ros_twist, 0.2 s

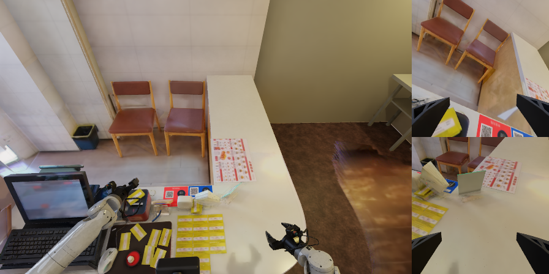R 264 -418 232, 77 30 -56, 37 -93 2, 89. L 514 303 273, 87 -12 -48, 17 -84 51, 90. Camera -72 -67 1217, 70 -3 -72, -3 -100 1

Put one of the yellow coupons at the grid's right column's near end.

right_twist: {linear: {x: 0.000, y: 0.000, z: 0.000}, angular: {x: 0.00, y: 0.00, z: 0.00}}
right_gripper: {position: 0.089}
left_twist: {linear: {x: -0.101, y: -0.014, z: -0.258}, angular: {x: -0.07, y: 1.01, z: 0.45}}
left_gripper: {position: 0.090}
